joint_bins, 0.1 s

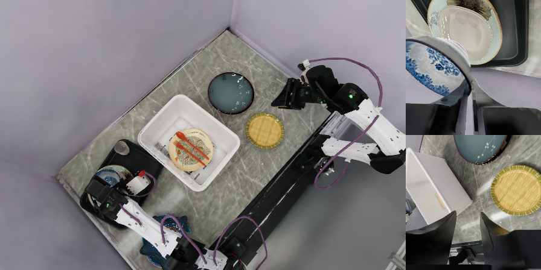R joints -1 58 67 -57 -8 52, 257 -258 261, 68 14 -72, -51 -61 -61, 40. L joints 12 119 115 -68 6 108, 474 417 165, 32 -5 -95, -94 13 -32, 7. Camera 188 232 1119, 21 -22 -95, -72 -69 0

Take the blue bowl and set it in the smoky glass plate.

128 128 128 128 128 128 118 128 128 118 138 128 128 0
